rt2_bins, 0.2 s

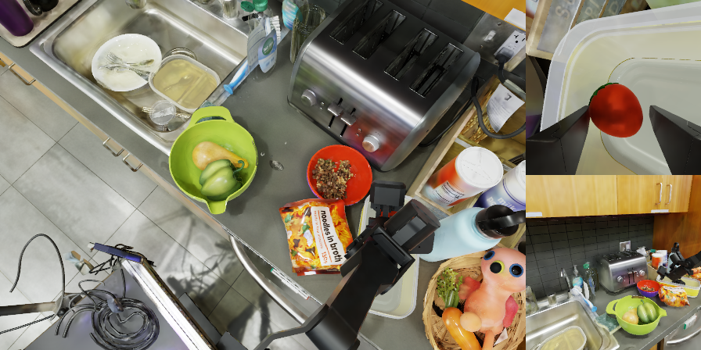R 458 -59 34, 66 3 -75, -64 -50 -58, 51. Camera 173 35 742, 26 23 -94, 61 -79 -2

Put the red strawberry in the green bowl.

0 128 128 128 128 128 127 103
